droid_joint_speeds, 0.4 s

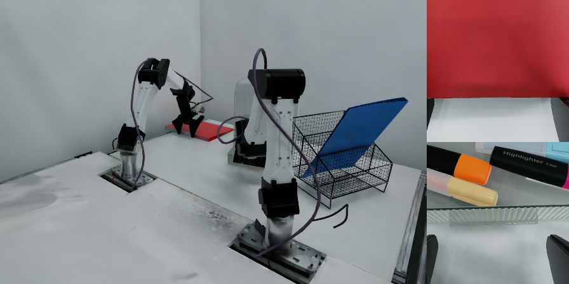R joints 47 100 29 43 30 15, 304 -54 55, 87 27 -41, 29 -96 -1, 83. L joints 23 131 100 -42 6 16, 448 445 18, 29 -2 -96, 3 -100 3, 90. Camera -548 -538 516, 72 58 -37, 63 -78 0

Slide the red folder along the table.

[-0.16, 0.41, 0.26, 0.37, -0.11, -0.16, 0.07, 0.02, -0.10, -0.02, -0.07, 0.00, 0.06, 0.00]
